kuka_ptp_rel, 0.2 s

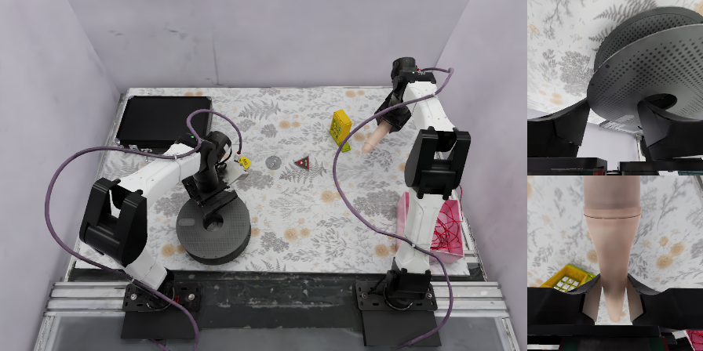R joints -4 128 116 -56 9 37, 500 -350 106, 35 -20 -91, -66 -74 -9, 36. L joints -26 93 66 -62 0 28, 233 209 91, 2 0 -100, -81 -58 -1, 76. Camera -181 22 943, 51 1 -86, 0 -100 -2

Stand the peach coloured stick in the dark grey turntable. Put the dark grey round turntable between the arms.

R: PTP_REL {A1 0.56, A2 -9.16, A3 -10.35, A4 7.50, A5 -2.69, A6 -4.74}
R: GRIP(22.5)
L: PTP_REL {A1 -3.67, A2 2.68, A3 2.97, A4 0.01, A5 -0.02, A6 -11.31}
L: GRIP(54.9)
